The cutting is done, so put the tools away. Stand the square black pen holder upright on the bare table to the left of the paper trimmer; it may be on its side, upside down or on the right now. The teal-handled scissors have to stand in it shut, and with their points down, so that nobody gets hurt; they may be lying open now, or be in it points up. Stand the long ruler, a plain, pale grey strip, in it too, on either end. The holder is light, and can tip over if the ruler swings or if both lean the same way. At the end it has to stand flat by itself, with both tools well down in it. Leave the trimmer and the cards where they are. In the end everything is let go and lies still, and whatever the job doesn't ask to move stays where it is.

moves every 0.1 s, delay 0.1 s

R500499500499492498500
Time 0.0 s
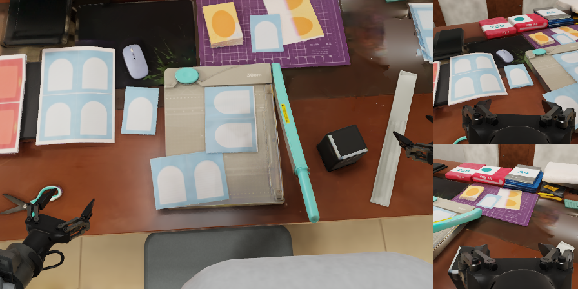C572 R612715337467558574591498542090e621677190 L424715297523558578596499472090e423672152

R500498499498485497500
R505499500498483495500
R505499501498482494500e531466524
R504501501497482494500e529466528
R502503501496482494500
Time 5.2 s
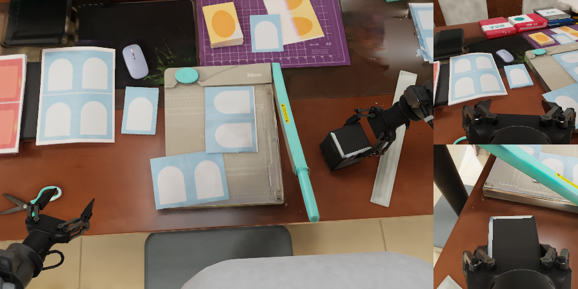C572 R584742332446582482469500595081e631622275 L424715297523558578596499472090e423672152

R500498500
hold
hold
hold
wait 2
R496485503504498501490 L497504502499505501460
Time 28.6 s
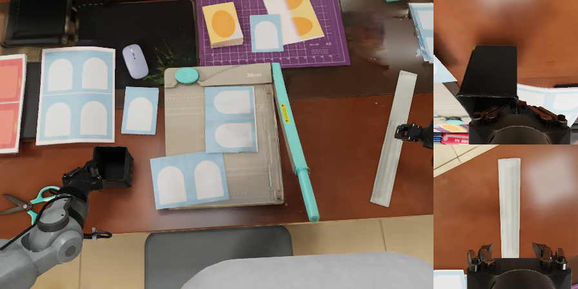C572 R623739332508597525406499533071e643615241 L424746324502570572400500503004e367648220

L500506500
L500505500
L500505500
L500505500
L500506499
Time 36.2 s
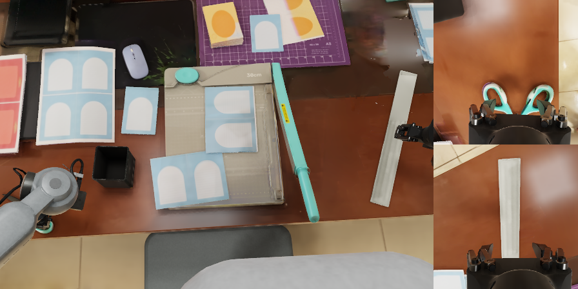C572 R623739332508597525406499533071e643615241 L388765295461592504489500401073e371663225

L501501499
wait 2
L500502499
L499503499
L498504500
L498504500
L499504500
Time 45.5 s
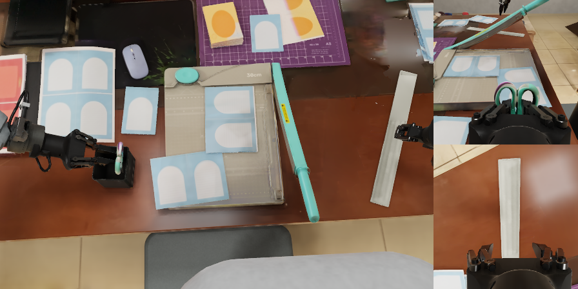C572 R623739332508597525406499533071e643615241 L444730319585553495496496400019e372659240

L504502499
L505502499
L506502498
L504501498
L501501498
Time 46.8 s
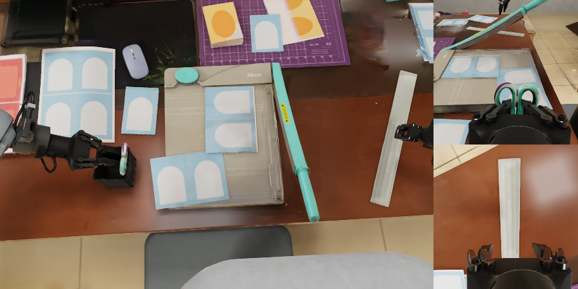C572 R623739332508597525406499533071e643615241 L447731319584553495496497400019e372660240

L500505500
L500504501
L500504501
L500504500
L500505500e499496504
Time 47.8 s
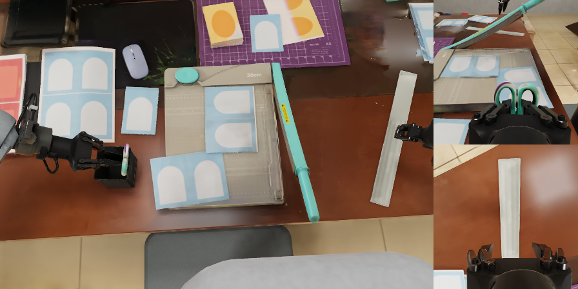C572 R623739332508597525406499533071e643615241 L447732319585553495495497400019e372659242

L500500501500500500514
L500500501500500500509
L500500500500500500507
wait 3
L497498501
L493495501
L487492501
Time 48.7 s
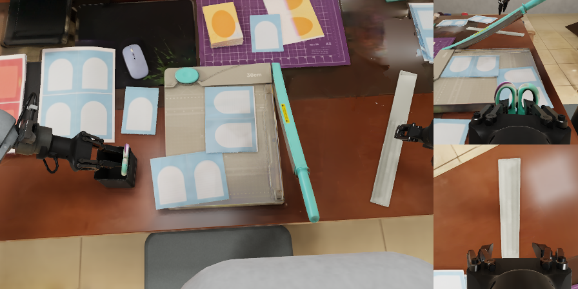C572 R623739332508597525406499533071e643615241 L447732319585553494495497400028e372659242

L482490502
L475485503
L469481504
L463485505501499504500
L461490505502499508500
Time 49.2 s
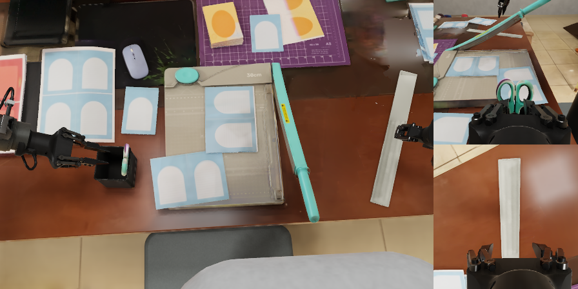C572 R623739332508597525406499533071e643615241 L436726319584553494495497400028e371655240

L461493504502500509500
L475495504501500506500
L475495504501500506500e497488501
L468494502501500508500e496485500
L462493503501500509500
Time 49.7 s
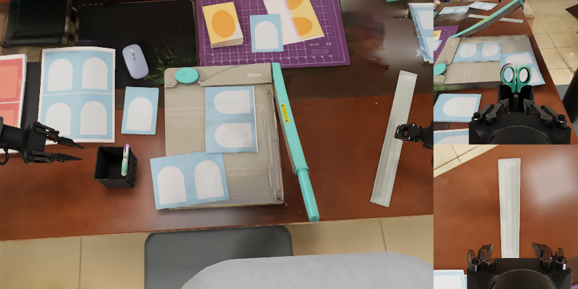C572 R623739332508597525406499533071e643615241 L421723321577564495495498400028e369650239

L474496502501500506500
L480497502501500505500
L479497501500500505500
L480496502501500505500
L484497501501500504500
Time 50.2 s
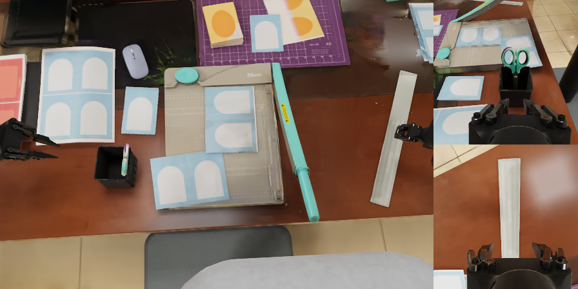C572 R623739332508597525406499533071e643615241 L408721321569572495494499400028e368646239

L487497500
L489497501500500502500e498490501
L490498501500499503500e498489501
L492498501
L493499499500500502500
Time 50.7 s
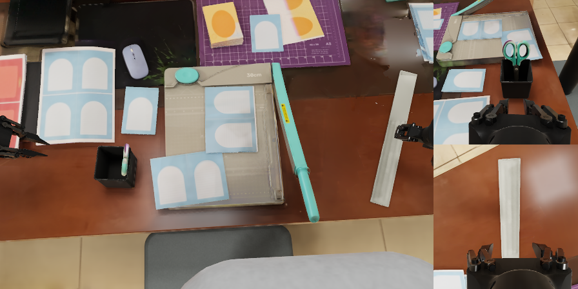C572 R623739332508597525406499533071e643615241 L404720322567574496494499400028e367644239

L493499500
L492499500500500502500
L494500500
L497499500
L498500499e499494500
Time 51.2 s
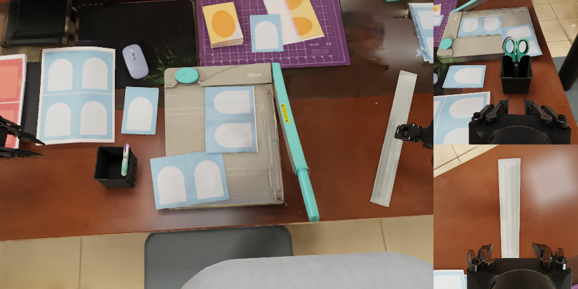C572 R623739332508597525406499533071e643615241 L401720322565576496494499400028e367643239

L498500499e499494500
L498500499
hold
hold
hold
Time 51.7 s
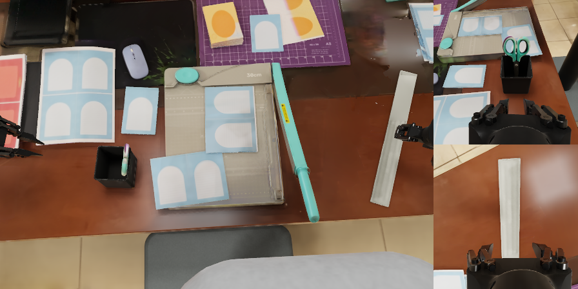C572 R623739332508597525406499533071e643615241 L401719322565576496494499400028e367642239

hold
hold
hold
R503512508500500500491
R507524516500500500491
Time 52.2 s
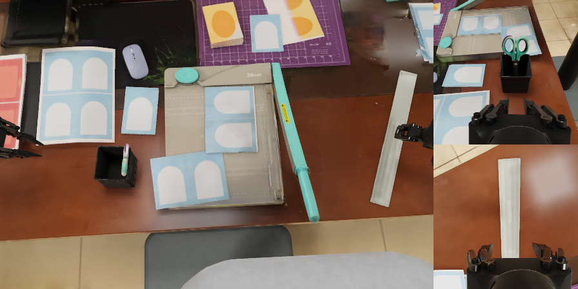C572 R623740333508596525406499533069e643615243 L401720321564576496494499400028e367642239

R507527510499501500494
R509530507497500499500
R508531514
R509526512
R507523508
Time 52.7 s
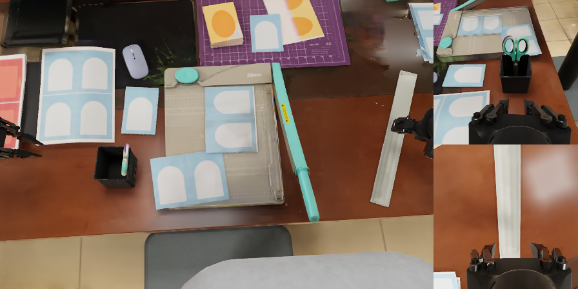C572 R626752341507596525406498534062e638614258 L401720322565576496494499400028e367642239

R505521509
R506519509
R504515507
R503512506
R502511503
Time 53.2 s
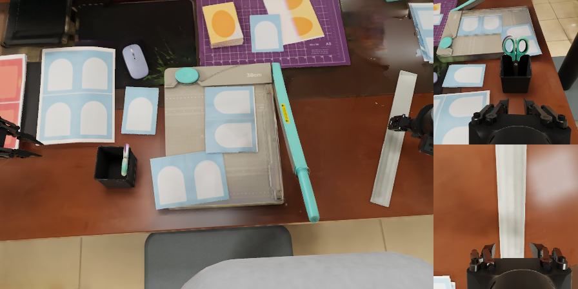C572 R628761346508597525406499533062e634616269 L401720322565576496494499400028e367642239

R501509501
R500509499
R499508500
R500508499
R500507500
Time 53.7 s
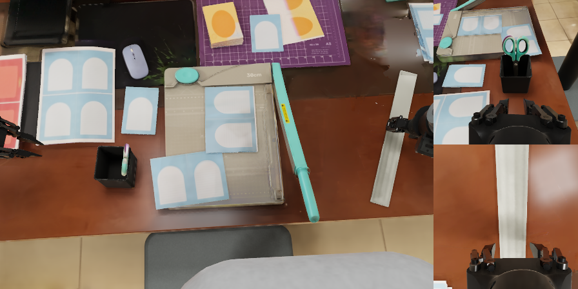C572 R628765346508597525406499533062e632618272 L401720322565576496494499400028e367642239

R500504500
hold
hold
hold
R500502500
R500503500
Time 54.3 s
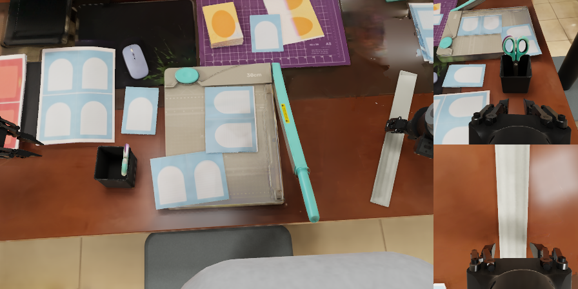C572 R628766346508597524406499533062e631618273 L401720322565576496494499400028e367642239

R500504499
R500504500
R500504500
R500504500
R500504500
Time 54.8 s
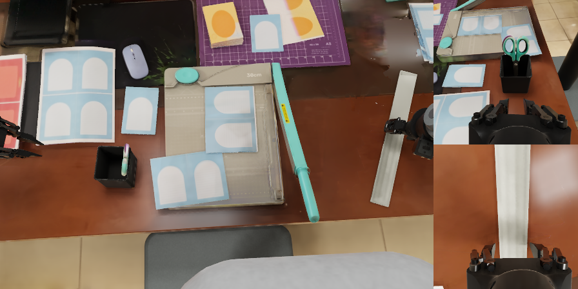C572 R629768346508597524406499533062e631619274 L401720322565576496494499400028e367642239

R500504500
R500504500
R499504499
R500500500
R500500500
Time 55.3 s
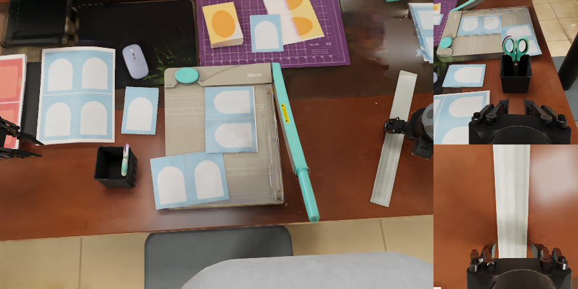C572 R628769347508596525406499533062e630620275 L401720322565576496494499400028e367642239

hold
hold
R500500499500500500460
R500500499500500500460
R501501498500500500460
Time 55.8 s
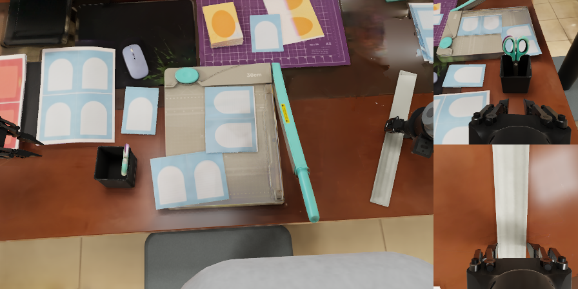C572 R628769347508597525406499533051e630620276 L401720322565576496494499400028e367642239

R501501498500500500460
R501501498500500500460
R501501498500500500460
R501495498
R501489498
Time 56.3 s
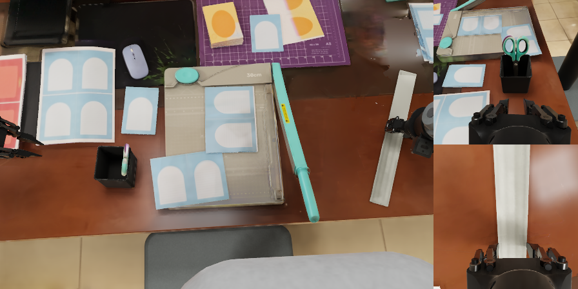C572 R628769347508597525406499533050e630619275 L401720322565576496494499400028e367642239

R500474501
R499462503
R499472505
R498488505
hold
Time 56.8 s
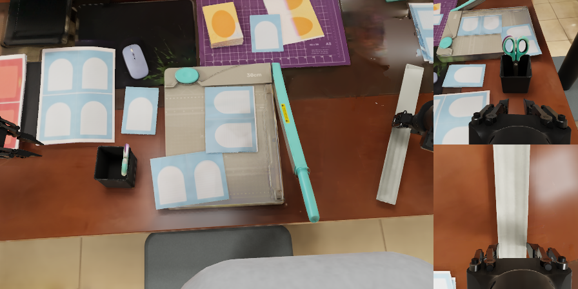C572 R628758347508597525406499533050e634615269 L401720322565576496494499400028e367642239

hold
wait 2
R484482496498501504490
R468466492497503507490
R458455497498504510490
R457454496497504510490
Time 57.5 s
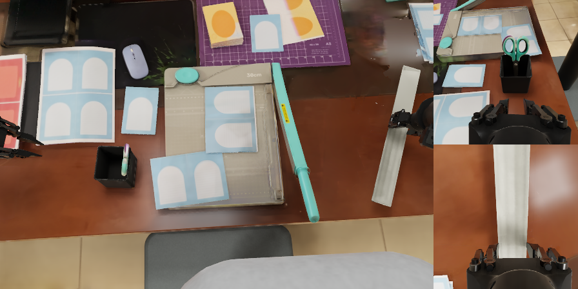C572 R621750343503598520407495536050e635612264 L401720322565576496494499400028e367642239

R459455497497504510490
R457455497497503510490
R458456496497503509490
R458456495497503509490
R458457495497503509490
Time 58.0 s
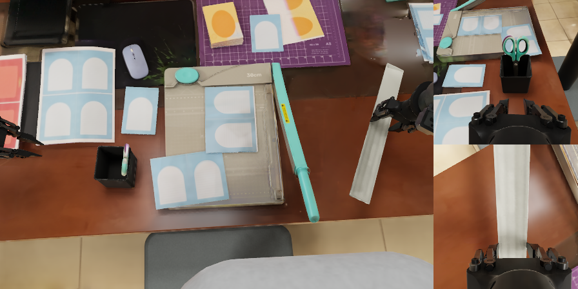C572 R600729339487598512412483544050e637606257 L401720322565576496494499400028e367642239

R457457495496503509490e494480498
R457458495496503509490e493479501
R458458495496503508490
R458459494495503509490
R457459495495503509490
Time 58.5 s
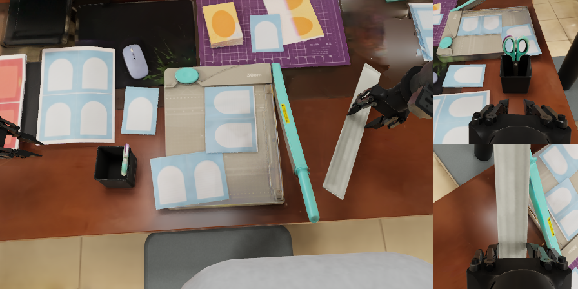C572 R578709334471596505419473552050e635598255 L401720322565576496494499400028e367642239

R457461495495503508490
R456461494495503508490e496493503
R456462494495503508490e497497503
R453463494495503510490
R453465493494503509490
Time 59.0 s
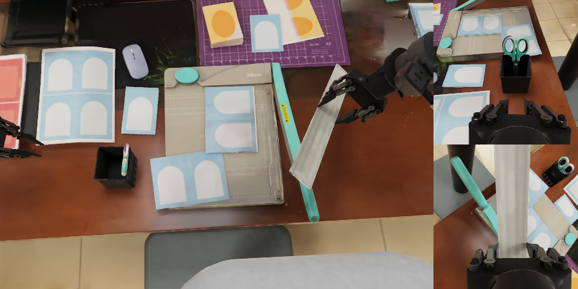C572 R555689330456590497428466561050e631592257 L401720322565576496494499400028e367642239

R454466493494504508490
R453466493494504508490e491492510
R452467493493503509490e492494511
R450469493493503510490
R451471494493504509490
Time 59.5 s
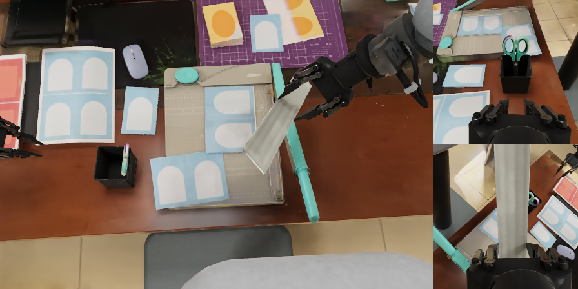C572 R531671326441580490439464571050e627588261 L401720322565576496494499400028e367642239

R457476495493504507490
R463482495494503506490
R466484496495503505490
R478490497497502503490
R477490497497501504490
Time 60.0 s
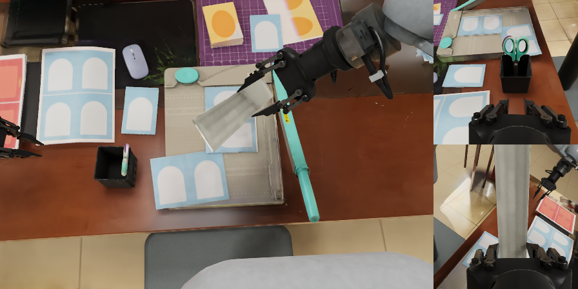C572 R512660324431571487449465579050e622584266 L401720322565576496494499400028e367642239

R470488497495503506490
R465486496494504506490
R477492496496502503490
R476493496496501503490e494502511
R468491498495503505490e493503513
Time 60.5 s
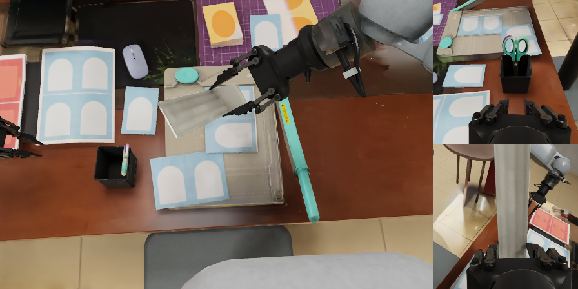C572 R499655322425564485456468584050e618582270 L401720322565576496494499400028e367642239

R463489497494504506490
R476494496496502504490
R475496496496502504490
R468494498494504505490
R463495496493504505490
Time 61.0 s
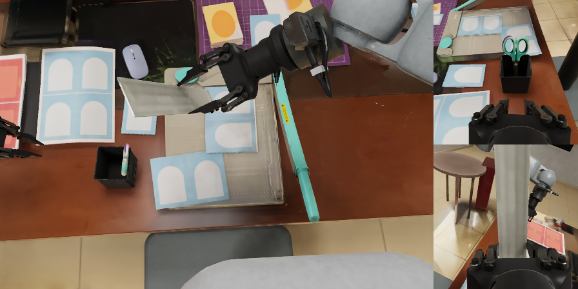C572 R485650322418556485464472589050e614583275 L401720322565576496494499400028e367642239

R475498496496502503490
R475501496496502503490
R467500499494505505490
R461501496492505505490
R474502495495502503490
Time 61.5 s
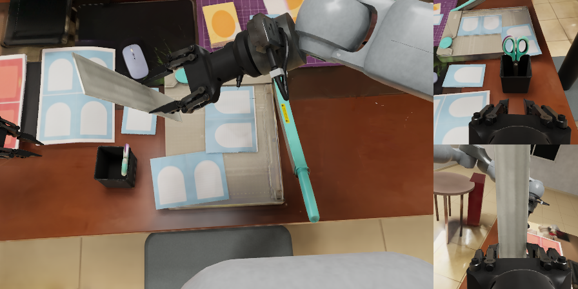C572 R469648322413547487474478594050e608583282 L401720322565576496494499400028e367642239

R474505497496502503490e489508516
R468506500494505504490e486511519
R462509498492505505490
R475507496495503503490
R476511497495503502490
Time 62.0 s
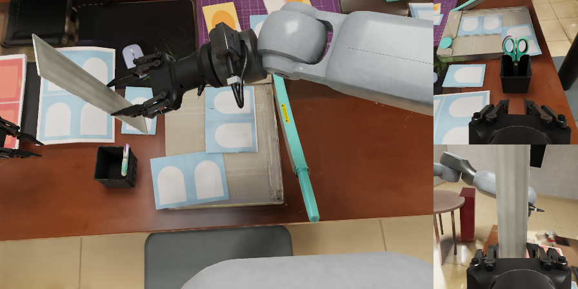C572 R455650321409540490482486597050e601587290 L401720322565576496494499400028e367642239

R470512501494505503490
R465517499493505504490
R476512499496503503490
R478515499496504502490
R473517504495506502490
